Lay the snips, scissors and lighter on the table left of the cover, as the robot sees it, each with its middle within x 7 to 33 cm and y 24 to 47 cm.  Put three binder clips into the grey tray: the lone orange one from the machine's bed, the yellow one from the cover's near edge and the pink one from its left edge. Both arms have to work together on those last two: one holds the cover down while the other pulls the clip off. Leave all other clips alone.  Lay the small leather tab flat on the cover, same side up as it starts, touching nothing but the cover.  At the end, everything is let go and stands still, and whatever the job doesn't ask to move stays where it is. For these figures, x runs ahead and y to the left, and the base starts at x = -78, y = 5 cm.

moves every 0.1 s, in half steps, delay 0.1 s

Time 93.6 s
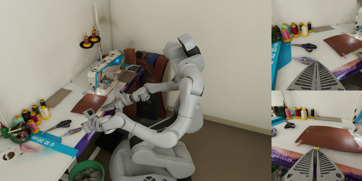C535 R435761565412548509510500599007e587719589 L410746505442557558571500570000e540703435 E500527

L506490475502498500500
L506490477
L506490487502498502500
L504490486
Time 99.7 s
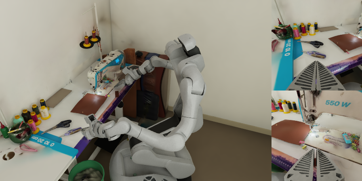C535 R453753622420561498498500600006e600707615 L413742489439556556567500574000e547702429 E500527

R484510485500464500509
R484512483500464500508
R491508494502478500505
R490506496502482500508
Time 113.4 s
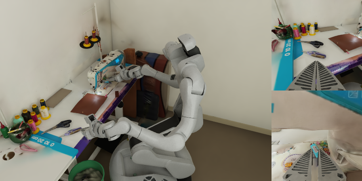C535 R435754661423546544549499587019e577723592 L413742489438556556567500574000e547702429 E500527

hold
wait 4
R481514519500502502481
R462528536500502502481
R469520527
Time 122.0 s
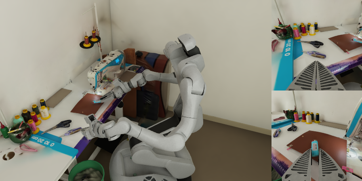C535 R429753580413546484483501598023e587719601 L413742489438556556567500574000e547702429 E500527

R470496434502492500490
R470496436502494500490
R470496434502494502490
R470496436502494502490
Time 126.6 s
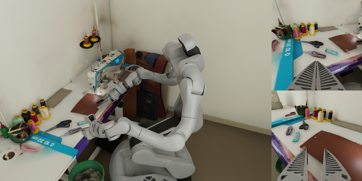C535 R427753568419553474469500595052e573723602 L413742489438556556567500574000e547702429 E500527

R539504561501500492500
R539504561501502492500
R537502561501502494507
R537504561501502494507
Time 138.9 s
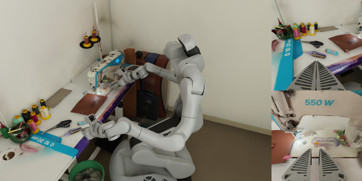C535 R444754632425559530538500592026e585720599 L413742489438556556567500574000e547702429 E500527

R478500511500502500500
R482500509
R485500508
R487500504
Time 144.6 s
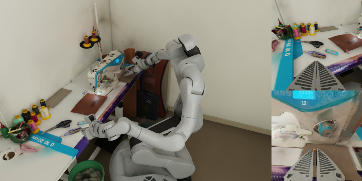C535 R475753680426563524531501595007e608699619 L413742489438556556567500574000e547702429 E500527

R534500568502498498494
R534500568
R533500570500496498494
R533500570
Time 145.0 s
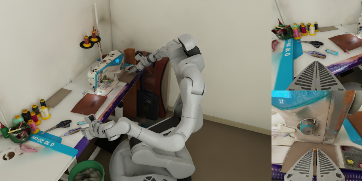C535 R481753693426564523530501595007e609695623 L413742489438556556567500574000e547702429 E500527

R533500570
R532500568502498498494
R533500570
R531500570
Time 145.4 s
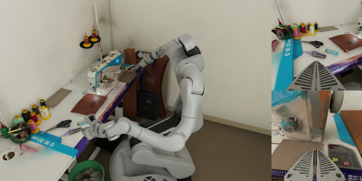C535 R487753706426564522529501596007e609691629 L413742489438556556567500574000e547702429 E500527

R534506568
R532510562500500498494
R520508540
R517510533502502498494
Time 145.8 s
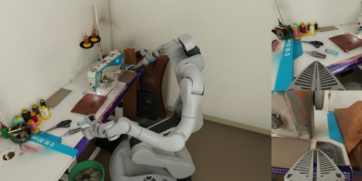C535 R494755718427565521529501596007e606690633 L413742489438556556567500574000e547702429 E500527

R517512533502504500494
R517514531
R513514522500502500494
R504510511
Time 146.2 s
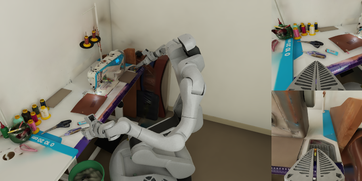C535 R497757724427565524531500595007e605690634 L413742489438556556567500574000e547702429 E500527

R501512506
R501516506
R501516504e490516496
R500512502e491514494
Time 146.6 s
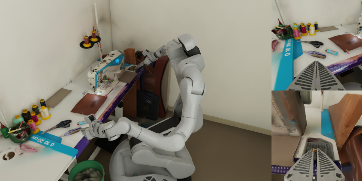C535 R498759726428565524532500595007e604691635 L413742489438556556567500574000e547702429 E500527

R499510504
R501512506500502500494
R499512504
R500510502
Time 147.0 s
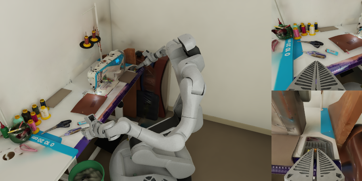C535 R499761727428565524532500595007e603692634 L413742489438556556567500574000e547702429 E500527

R500506502500500500514
R500502500500500500514
R498502500502500500512
hold
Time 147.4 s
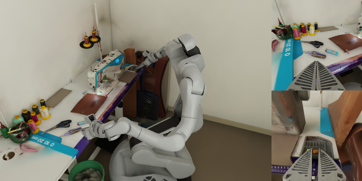C535 R499762727428565525533501595018e602693634 L413742489438556556567500574000e547702429 E500527

hold
hold
hold
R502474498
R504446499
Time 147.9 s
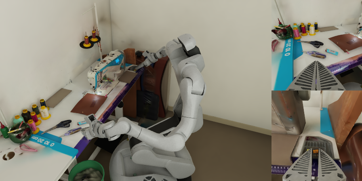C535 R498761727428564525532500595019e603692634 L413742489438556556567500574000e547702429 E500527

R529426495498500500527
R551422484498500498527
R541454486498500498514
R517490493
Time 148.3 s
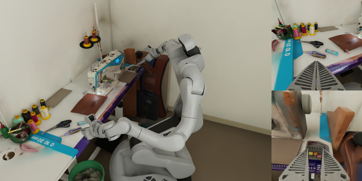C535 R503748726428564525532499595043e608687634 L413742489438556556567500574000e547702429 E500527

R505500497
hold
hold
hold
hold
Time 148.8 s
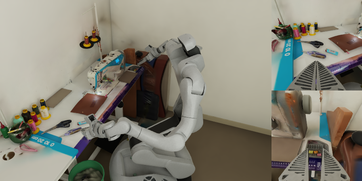C535 R505747725428565525532500595044e610686633 L413742489438556556567500574000e547702429 E500527

hold
hold
hold
hold
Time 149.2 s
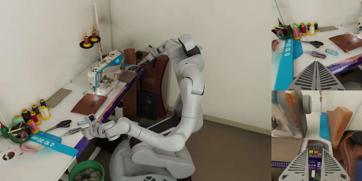C535 R505747725428565524532500595044e610686633 L413742489438556556567500574000e547702429 E500527

hold
hold
hold
hold
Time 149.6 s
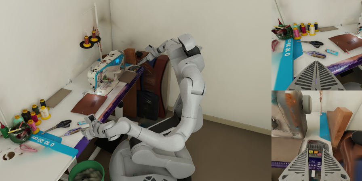C535 R505747725428565524532500595044e610686633 L413742489438556556567500574000e547702429 E500527

hold
hold
hold
hold
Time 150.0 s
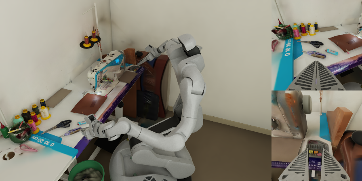C535 R505747725428565524532500595044e610686633 L413742489438556556567500574000e547702429 E500527

done
